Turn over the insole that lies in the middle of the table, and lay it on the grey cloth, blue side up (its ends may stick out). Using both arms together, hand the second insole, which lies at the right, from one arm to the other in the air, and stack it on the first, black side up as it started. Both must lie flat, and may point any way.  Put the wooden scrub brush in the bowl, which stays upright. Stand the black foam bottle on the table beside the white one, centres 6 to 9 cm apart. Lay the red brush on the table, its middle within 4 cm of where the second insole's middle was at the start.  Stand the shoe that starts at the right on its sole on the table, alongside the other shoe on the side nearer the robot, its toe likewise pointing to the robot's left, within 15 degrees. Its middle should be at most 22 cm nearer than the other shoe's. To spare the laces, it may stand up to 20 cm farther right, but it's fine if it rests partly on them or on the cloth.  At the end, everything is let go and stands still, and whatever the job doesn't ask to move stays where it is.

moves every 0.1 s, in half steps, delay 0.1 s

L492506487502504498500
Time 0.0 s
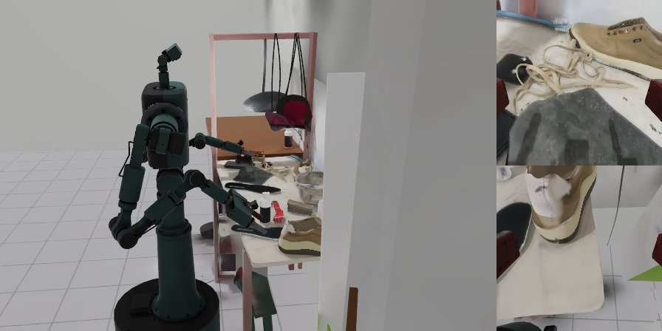C520 R513680592576564510511502401086e400676566 L506686803592536513524473407086e368677773

R496504499 L482514471504508499500
R496504497 L463526445509514495500
R498504498 L448538420513520494500
R496504499 L438544409515522494500
R496504499 L434544404515524492500
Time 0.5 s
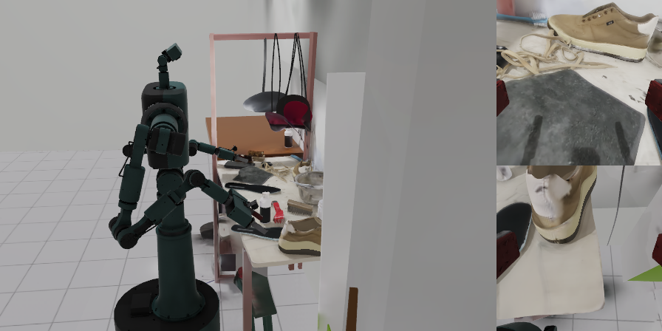C520 R513680592576564510511502401086e400676566 L496692786596529503508482402086e355669771

L432544404515524492500
L432544404515524492500
L437542411515522492500
L441540415515520494500
L458528440509514495500
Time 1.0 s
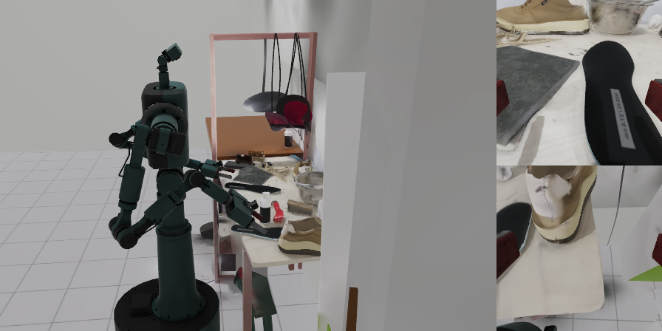C520 R513680592576564510511502401086e400676566 L479703761596522485485498401086e343658768

L473518464504510497500
L488510482
L497506496
L498504500
hold
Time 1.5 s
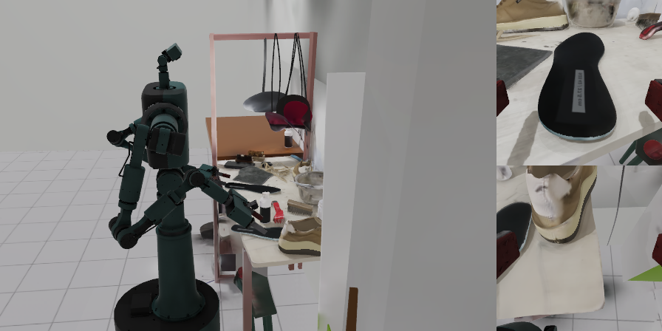C520 R513680592576564510511502401086e400676566 L475705756596520481481500402086e342656767

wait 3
L510508499
L519514496500498502500
L525516495
L527520494
L525516495
L523514497
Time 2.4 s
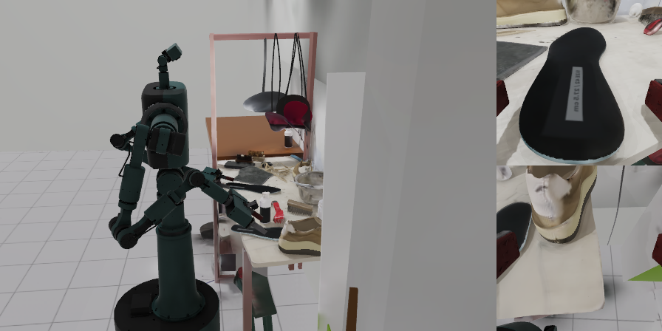C520 R513680592576564510511502401086e400676566 L481709754596521481481500402086e345660765

L512508498
L504502501
hold
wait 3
L500502500
L500504500
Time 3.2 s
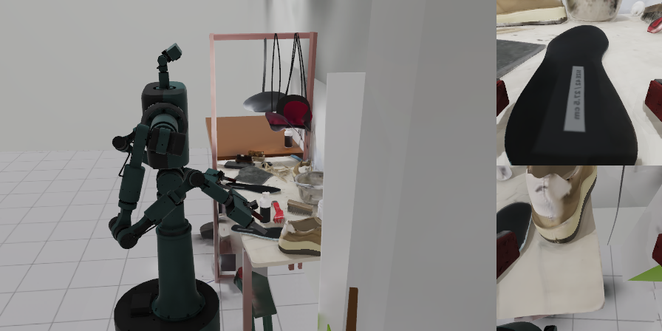C520 R513680592576564510511502401086e400676566 L483710754596521481481500402086e348662765

L500504498
L500504498
hold
L500504500
L500506500
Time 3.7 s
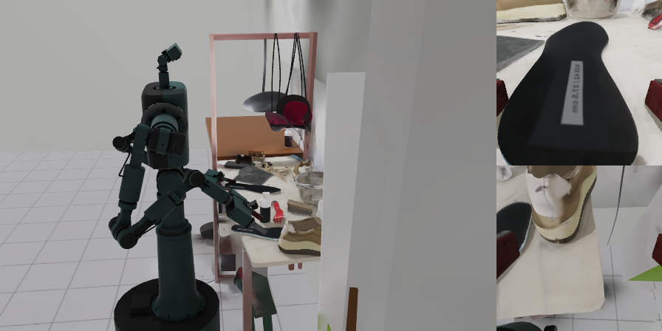C520 R513680592576564510511502401086e400676566 L483712754596521482481500402086e348662765

L500504500
L500506500
L500506500
L500500500
hold
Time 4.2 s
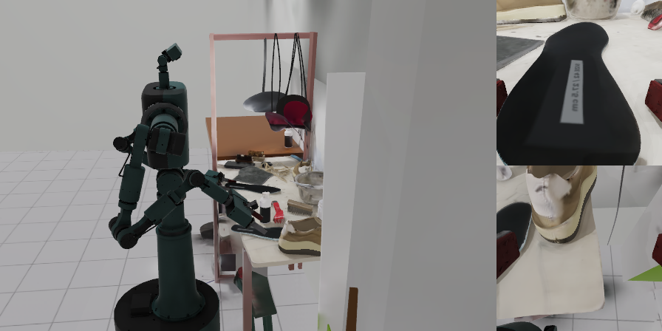C520 R513680592576564510511502401086e400676566 L483712754596520481481500402086e348663765

hold
hold
L500500500500500500460
L500498500500500500460
L500500500500500500460
L500500500500500500460
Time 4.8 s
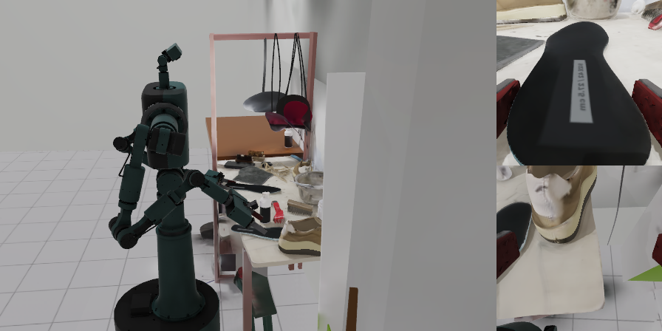C520 R513680592576564510511502401086e400676566 L483712754596520482481500402067e348663765

L500500500500500500460
L500500500500500500460
L500482500
L500468500
Re508486455 L499450504490498501490
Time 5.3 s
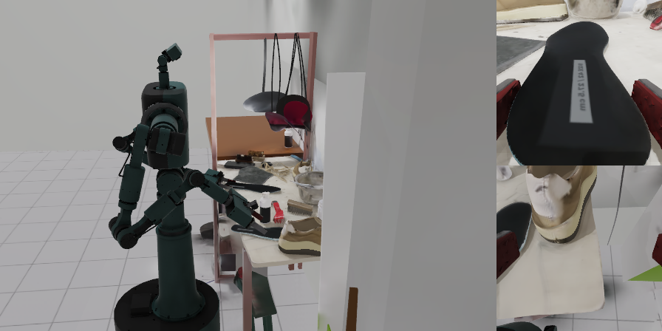C520 R513680592576564510511502401086e400675565 L483709754596521482482500402067e347662765

Re510482439 L499434506480494501490
L495450509466492501490
L494468515453488502490
Re513480445 L495476520443486502490
Re517476436 L493478523433484503490
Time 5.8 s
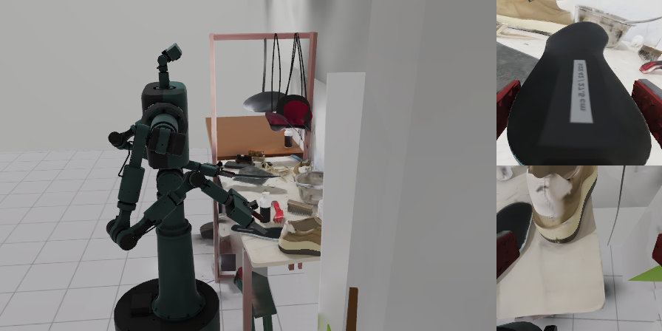C520 R513680592576564510511504401086e401674559 L482697758597517484492463408067e343658767

L493480525431482505490
L493480523431482505490
L493480523431482503490
Re511486465 L493482523431482503490
Re510486467 L493482523431482503490
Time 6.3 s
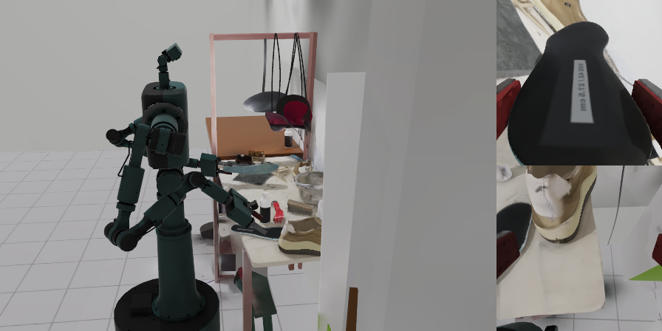C520 R513680592576564510511503401086e402671553 L480692765599512492507413452067e340656769

L493482525431482503490
R500500514500492500500 L495488525429484501490
R500500528500484500500 L495494525430486499490
R501502540500478500500 L493500525430488495490
R501502551500472500500 L493506523428490492490
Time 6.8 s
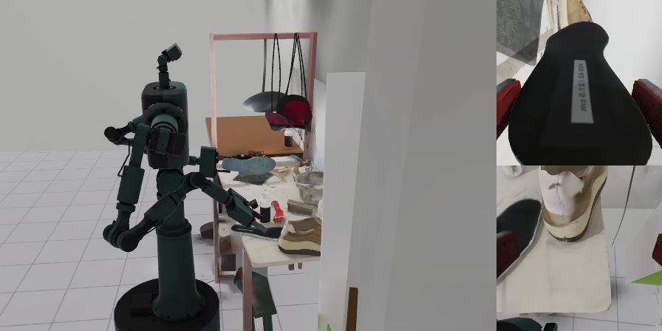C520 R513681598575564518522502402086e406669547 L478689771600508500508402520067e339655775

R501502553500470500500e545472439 L495510524431492491490
R501504551500472500500e551468434 L495510525431490489490
R502504549498472500500 L493514523431492489490
R500504548498470500500 L495514524431492489490
R500504548500470500495e561466450 L495512525431490489490
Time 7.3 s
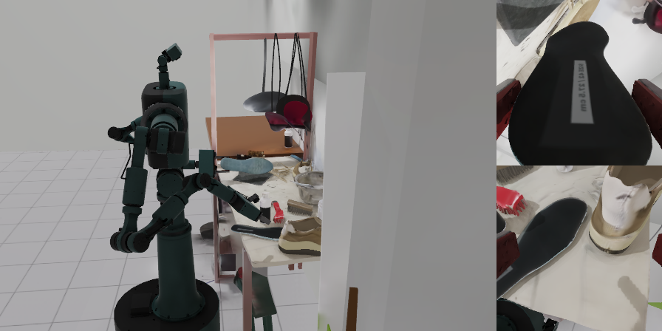C520 R513681613567563539549501413086e418664536 L477692778600500506495438579067e342658792

R500504548500472502495e571462449 L495512525431490489490
R500506546498472502500 L495512524433492489490
R500506546498472500500 L495512522437492489490
R500506546498472500500e573462469 L496526516457494492490
R500506546500474502500e581454469 L499538510474496497490
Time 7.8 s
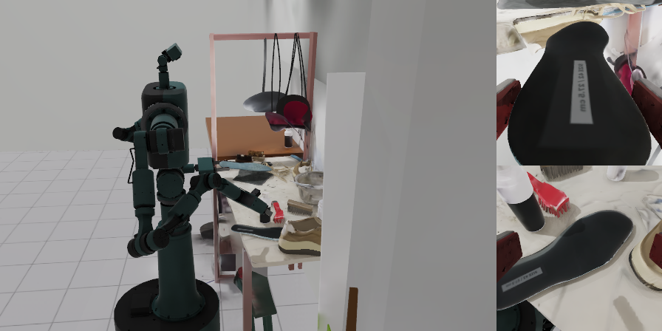C520 R513681628554563556572501431082e434659530 L475697784599496515485493599067e347661800

R502506543498474502500 L499542504488498498490
R502504543498472500500 L500542502
R500506544498472502495 L502534500
R501508540497474504495e577460494 L502526500
R502506543500474502500e593430486 L502520500
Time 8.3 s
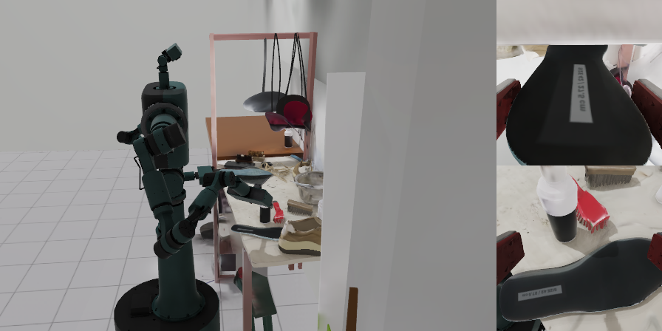C520 R512682643535563569589500454078e455650528 L475707785599496516484499599067e352665801

R505508539498476500500 L500516500
R506508529496480501500 L500508500498500500520
R505506521498484502500e577416500 L502502500498500500520
R507504505498494500500 L500500500500500500514
R508506489
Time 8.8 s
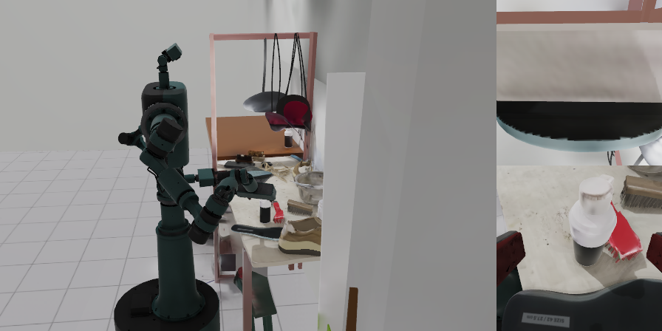C520 R513682652523563574596498472078e474635528 L475709785599496516484499599086e353666801

R504508486
R504508488
R504506488
R502506488
R501506492
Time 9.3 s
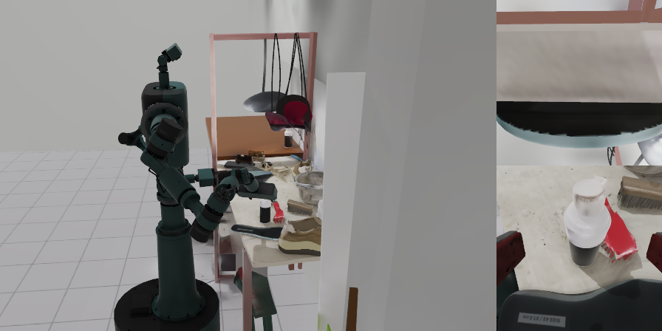C520 R514682651523564574596499471078e475633528 L475709785599496516484499599086e353666801

R501504496
hold
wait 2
R505510509 L484500498
R508520519 L468502496
R510532530 L450488493506500503500
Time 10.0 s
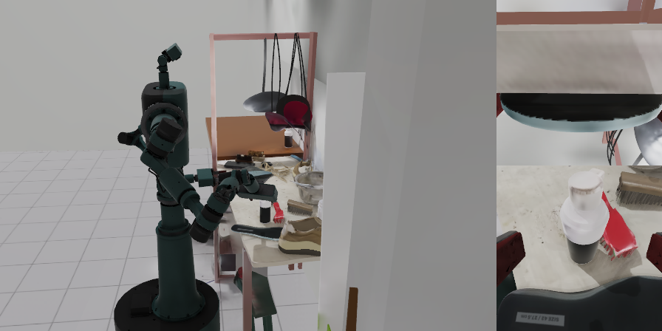C520 R515685652523564573595499470078e477634530 L472709784599496516484499599086e350663801

R513538538502500502500e536506533 L439472492509500505500
R509534538e538498533 L453442490525502511500
R512528534 L473416490538504517500
R510522530 L486434482550508517500
R507520525 L496460473564514517500
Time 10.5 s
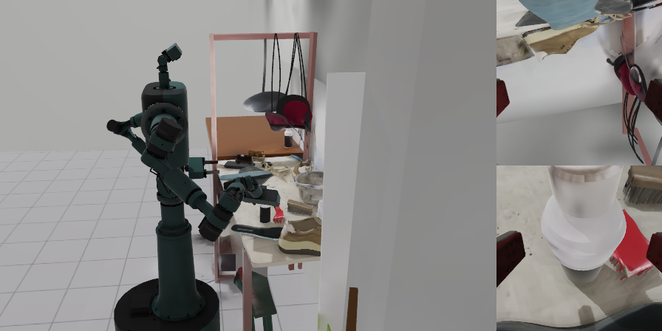C520 R518694661523564573595500470078e483637537 L462693781599502512489468594086e337650798

R502512512500498500460 L504472472567518515500
R500502502500498500460e512484502 L506482471567518515500
R500500500500500500460e512484500 L506484471567518513500
R502498500498500498460 L506484471567520513500
R500498500500500500460 L506484471565518513500
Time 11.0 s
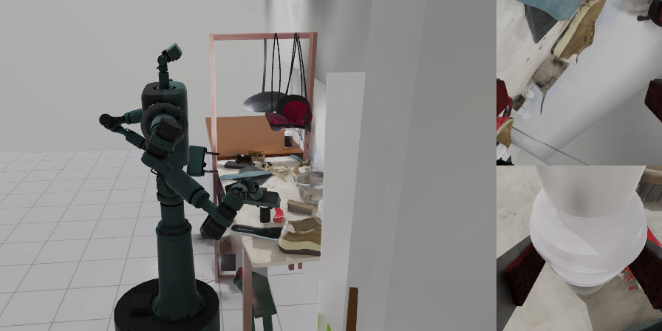C520 R518696663522564573596500471047e485637539 L464688772599512499511416553086e330642786

R500500500500500500460 L506484473563516513500
L505490480545512510500
L502494488527508506500
L501496494514504502500
hold
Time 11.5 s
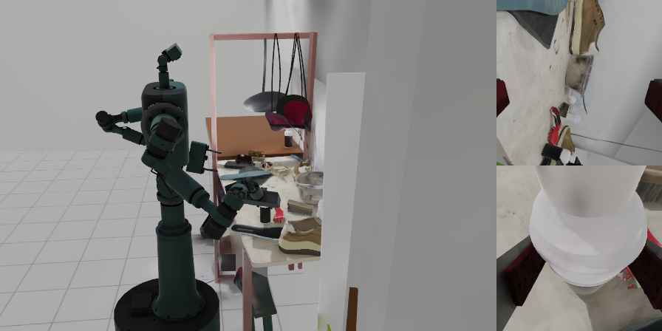C520 R518696663522564573596500471046e485637539 L465685768598520495521404516086e328637773

hold
hold
R500482500
R502466498500502500490
R513444490500518500490
R521428481500532500490
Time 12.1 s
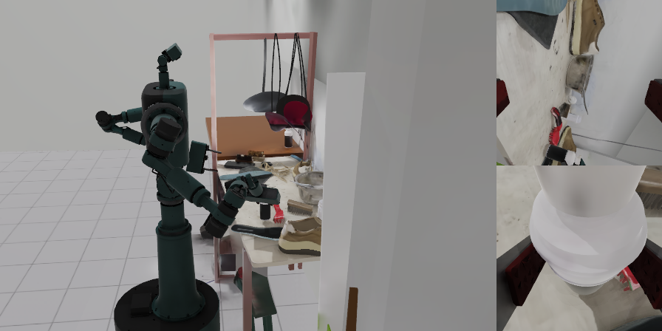C520 R519689662527565571594501465046e485637540 L465685768598520495521404516086e328637772

R530428472500544498490
R537440465500556498490e485554524
R551460467500556498490e494558542
R565476468500556500490
R583508471500552500490
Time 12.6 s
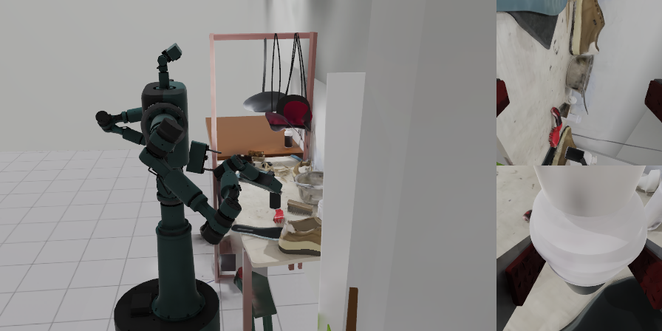C520 R531675653558565549564501423046e484646545 L465685768598520495521404516086e328637772

R598534475500548498490
R604544476500546500490
R602546475500544500490
R577544482500534500490e501532553
R554544489500524500490e494530542
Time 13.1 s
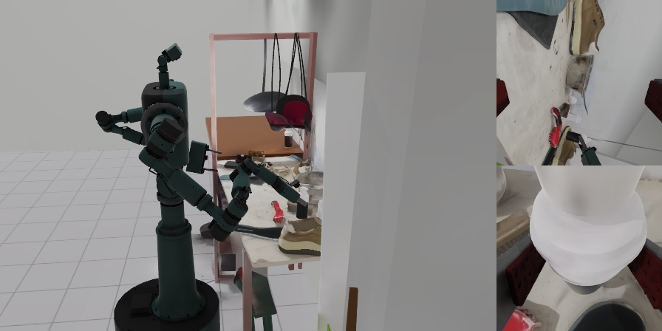C520 R558685646574564521527500404046e488652558 L465685768598520495521404516086e328637772

R525546495500512500490
R504542499
R500530500
R500520500
R500508500
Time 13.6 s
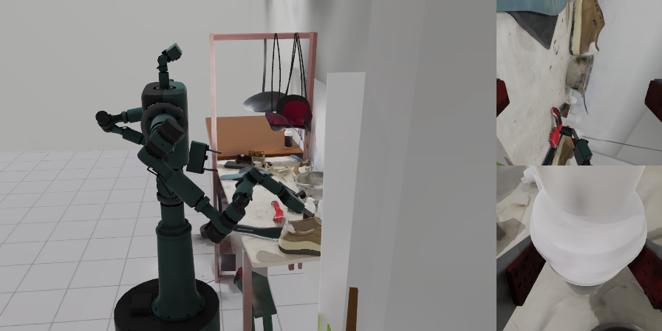C520 R561695645575564518523500403046e486657562 L465685768598520495521404516086e328637772

hold
hold
hold
R500500500500500500523
R500500498500500500523
R500500500500500500517
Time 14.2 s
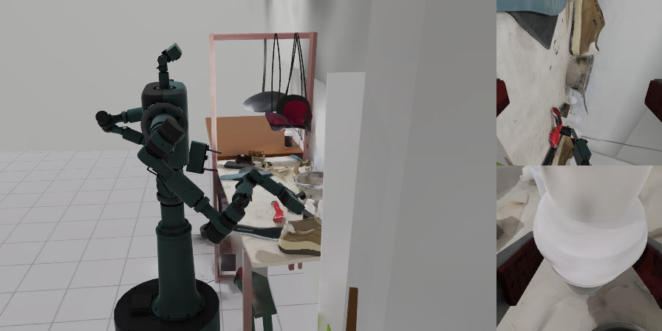C520 R561695645575564518523500403068e485657562 L465685768598520495521404516086e328637772

hold
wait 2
R488490496
R475480495
R459468492
R447462487500502502500
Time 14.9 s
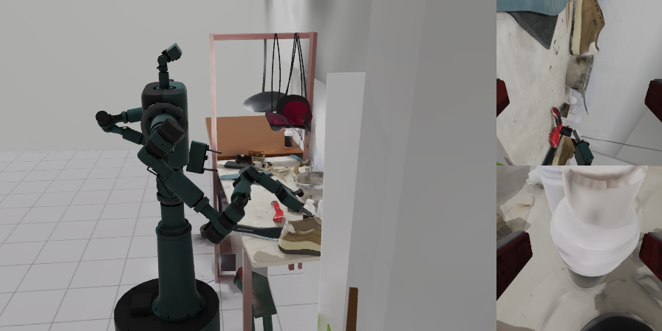C520 R556690645575564518523501403069e485658563 L465685768598520495521404516086e328637772

R435480489501510510500
R426500492502518518500
R408526496502528529507
R393546500501536536507e471552579
R389550501501536538507e459556583
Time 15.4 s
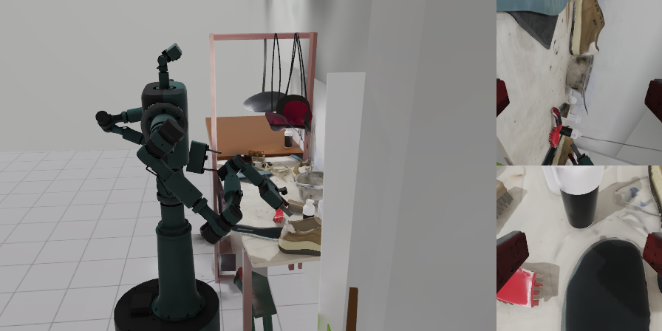C520 R534693642563578503500504400076e481663570 L465685768598520495521404516086e328637772

R387552501503538539505
R391548501503536539506
R395546500503534537500
R425532502502524527500
R453520502500514516500
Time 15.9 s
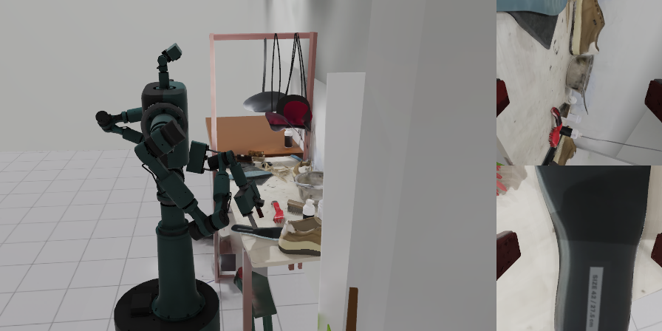C520 R507705641533594490468501405084e471674585 L465685768598520495521404516086e328637772

R480510499499508506500
R496502499
hold
hold
R500506498
R503512496
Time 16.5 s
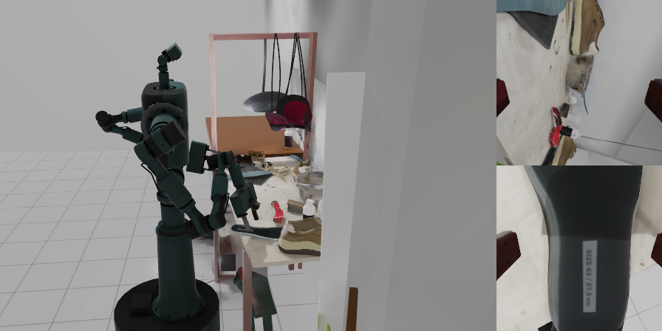C520 R505706641530595489464500407084e468675587 L465685768598520495521404516086e328637772

R504518497
R505522495502500502500
R503520492
R503516494
R502508498
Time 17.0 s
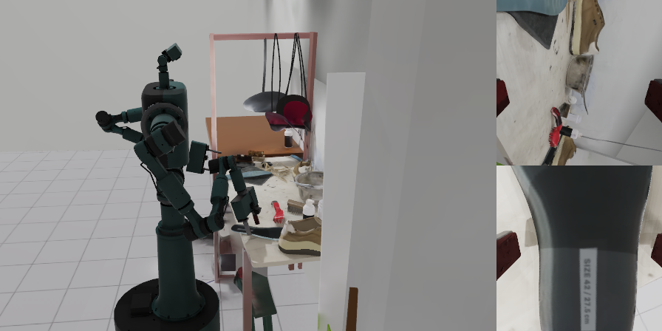C520 R506711640529595490464501407084e467676585 L465685768598520495521404516086e328637772

hold
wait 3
R500502500
R500504500
hold
R500504500
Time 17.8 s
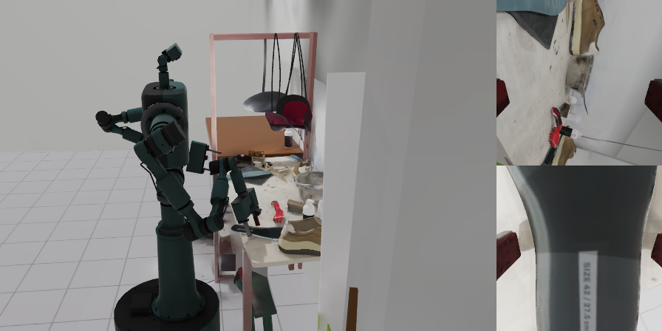C520 R506712640529595490464501407084e467676584 L465685768598520495521404516086e328637772

hold
R500504500
R500506500
R500506500
R500506500
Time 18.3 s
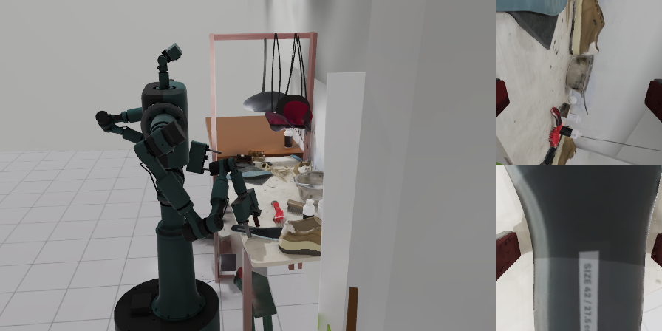C520 R506713640529595490464501407084e467676584 L465685768598520495521404516086e328637772

R500500500
R500500500
R500502500
R498498500
R498496500
hold
R500500500500500500460
R500500500500500500460
R500498500500500500460
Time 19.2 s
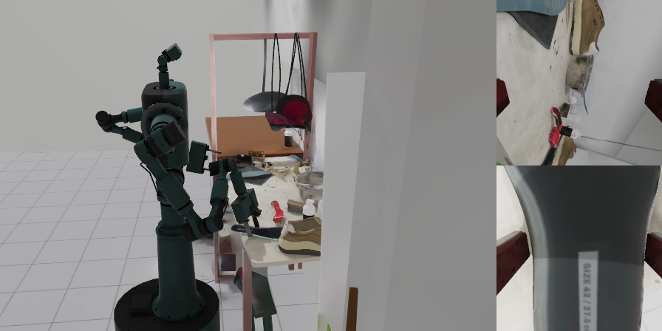C520 R506713640529595489464501407072e467676584 L465685768598520495521404516086e328637772

R500498500500500500460
R500500500500500500460
hold
R500484500 L508500485512508498500
R500468502 L516500470523514495500
R495448522500504500490 L530496443542524489500
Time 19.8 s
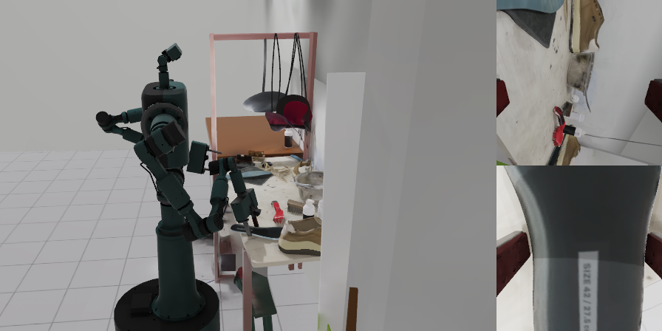C520 R505710639529595489464500407071e468675588 L467685765598519493520402507086e330641773

R491432539500508500490 L543494423558534486500
R487432569500512500490 L547494418561538484500
R484436591500516498490 L547494418563538482500
R494444602500518498490 L548494416563538482500
R510454604500518500490e502454619 L548494416563538482500
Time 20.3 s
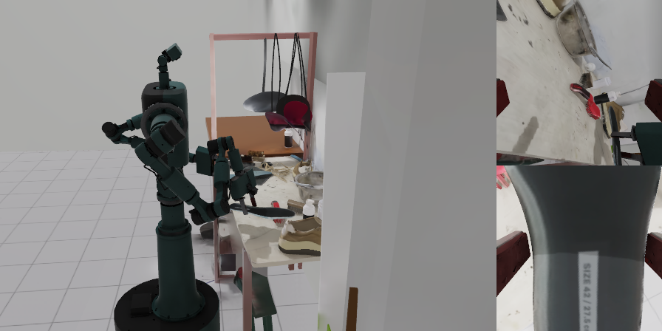C520 R502693659527595485452500412071e472668611 L478684742593517469498415447086e341656775

R532468603500518500490e506446604 L547492418563538482500
R551482602500518500490 L547494418563538482500
R560490591500516500490 L550494416565538483500
R562494581500514500490 L549492418565538483500
R543496556500510498490 L549492420563538482500
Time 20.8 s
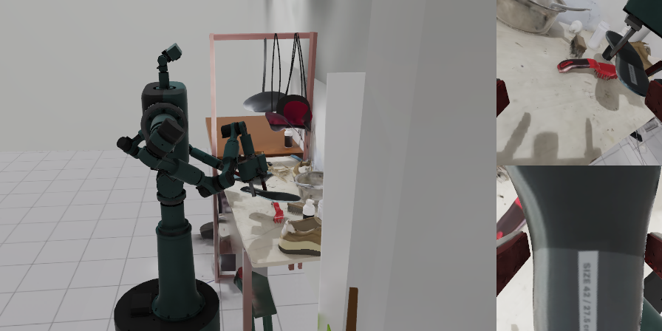C520 R516689684524595480438500422071e476654634 L491683719581530450461464415086e363675778

R525496536500506498490 L549492420561538482500
R512498518 L538492443544526486500
R503498504 L527492463529516492500e565514464
L513496482515508496500e524504469
L503496494
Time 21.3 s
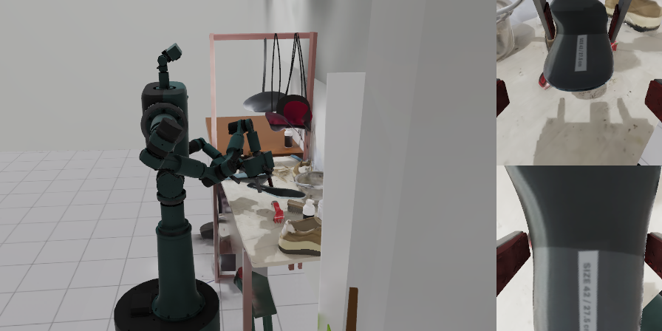C520 R520688689525595480436500423071e477647639 L499682705573542446441500420086e388686777

hold
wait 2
L509506495
L518512488500498500500
L526514483500496500500e502496456
L533516480e505494448
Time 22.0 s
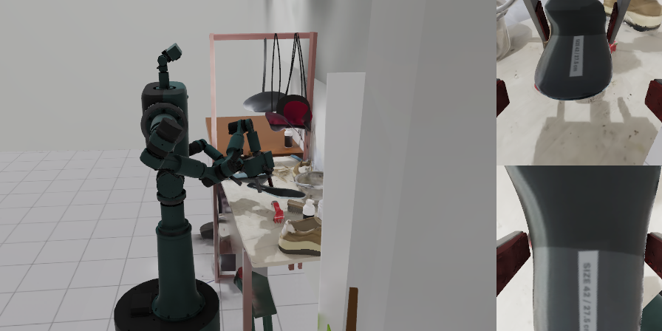C520 R520688689525595480436500423071e477647639 L502685703574542447441501419086e390686773

L531518478
L529516478
L526512483
L522508487e508496471
L511504493500498500460e499494476
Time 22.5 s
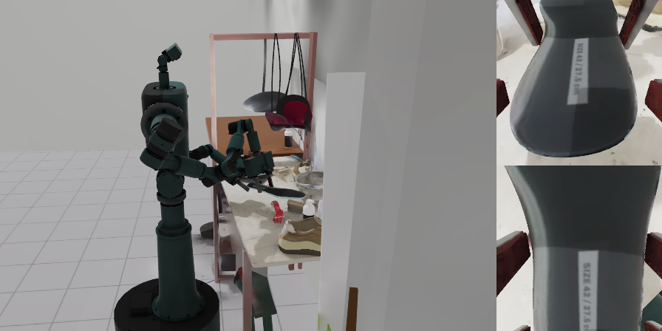C520 R520688689525595480436500423071e477647639 L509689698574542447441501419086e393686766

L502500498498498502460
L500500500500500500460
L500500500500500500460
L500500500500500500460
L500500500500500500460
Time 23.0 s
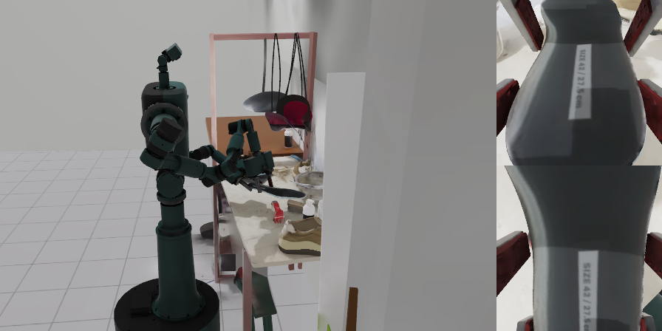C520 R520688689525595480436500423071e477647639 L510689697574542448442500418069e393685763

hold
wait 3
R500500500500500500516
R500500500500500500516
R500500500500500500511
hold
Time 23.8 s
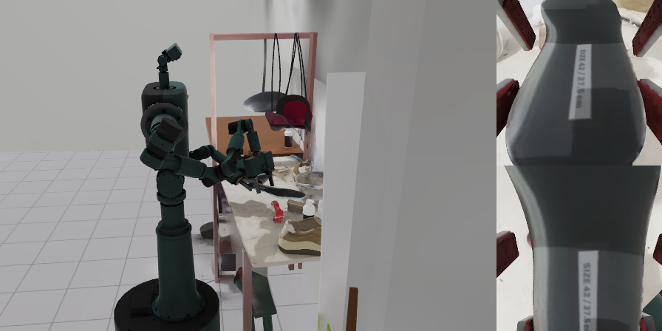C520 R520688689525595480436500423087e477647640 L510689697574542448442500418069e393685763

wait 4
R498488502
R493476505
R488456511
R484440512 Le490494483
R488452511 L483498506e468490480
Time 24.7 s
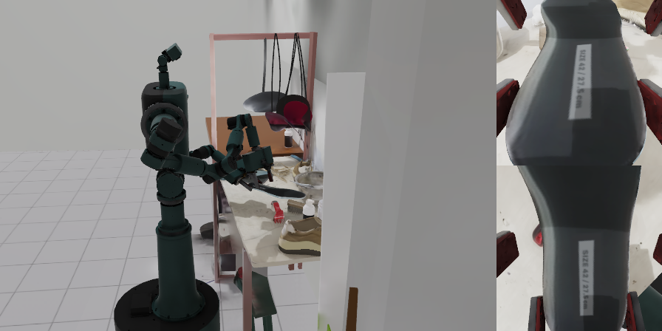C520 R517679690525595480436500424087e477644642 L509689697574542447442501419069e390684763

R493468507 L466496510500496502490
R496484503e488496513 L434494523500492500490
R498496502e487504510 L402492535500490500490
L394496552502488502490
L398496565502484502490
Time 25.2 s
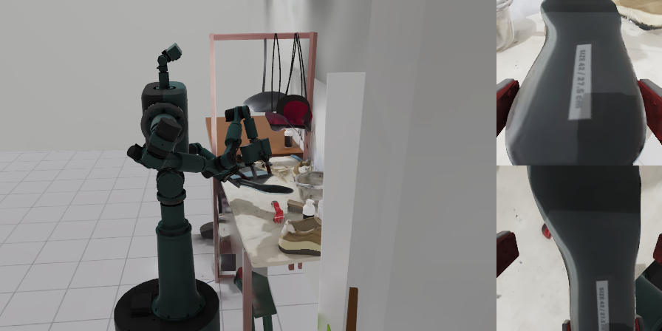C520 R516675692525595480436501423087e477641645 L491686706578542454449499414069e368675761

L407500578500480502490e357402499
L417502592500478502490e369388498
L432504604502476502490
L443506611502474502490
L456510617502472502490
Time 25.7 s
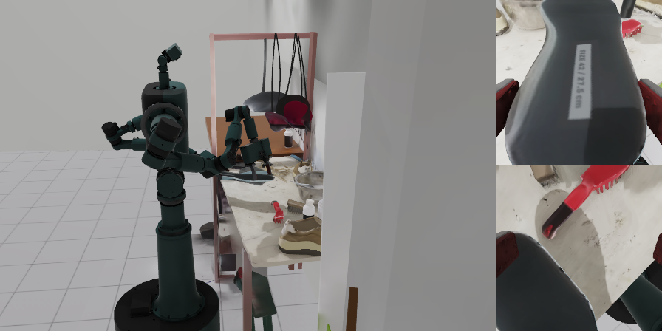C520 R516675692525595480436501423087e476641645 L471685732586541471469499405069e339652762

L466516620502472502490
Re489504507 L482522621502472500490
Re489504507 L496530623504472501490
R504508497507508505500 L512536619504472501490
R511516491513516508500 L525538616502474500490
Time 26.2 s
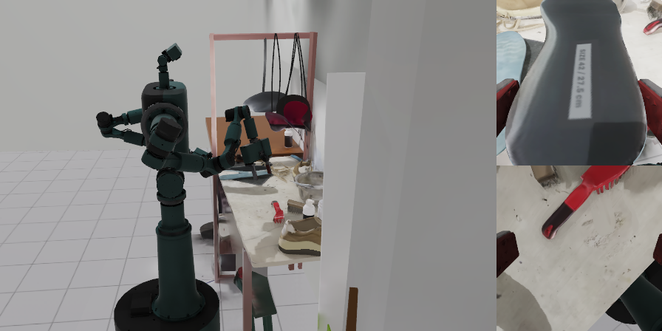C520 R516675691523596481434501425087e476643644 L468692764590542495495500400069e333642760

R519526482523528511489 L528536609502476500490
R525536477532536516489 L529536603504476501490
R528540475534538519488 L519542569502484500490
R528538475532540518490 L509548538502492500490
R528540475532540518488 L504544517
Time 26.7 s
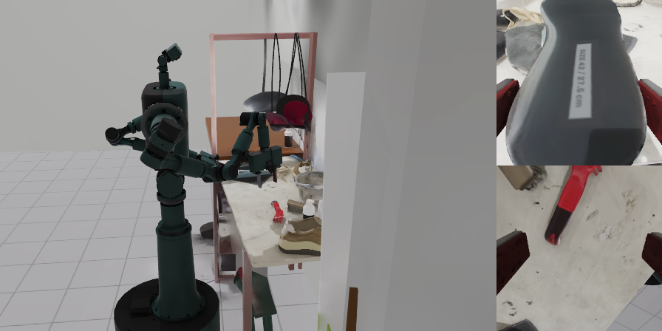C520 R523684686506600504413508452069e478651635 L474703785590543510512500401069e340652758

R528540475534538519491 L501536506
R528540475534538519489e480544471 L497524504
R526542473532540518491e475542474 L497516504
R519532480524530513493 L498510502
R514524484515520508495 L498504502
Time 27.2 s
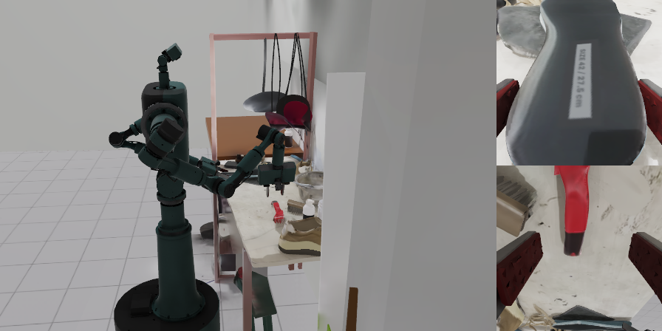C520 R530693680497594534401502486052e476661627 L475709785590542511512500401069e343654757

R507516491507512505500 L496502503
R500508498 L496500503
R501506496 L497500504
R499506496 L498502502
R498504498
